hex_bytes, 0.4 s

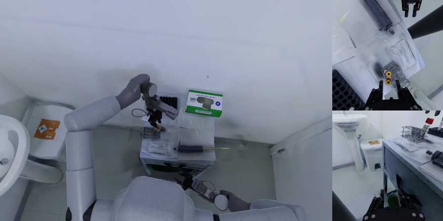R 90 1189 132, -80 34 50, 53 0 85, 30. L -27 1039 388, 16 93 -33, -57 -19 -80, 29. Camera 1147, 2 91 41, 100 -2 0

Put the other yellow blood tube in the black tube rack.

80080080080080080094079F7EC9017C28098A09C1
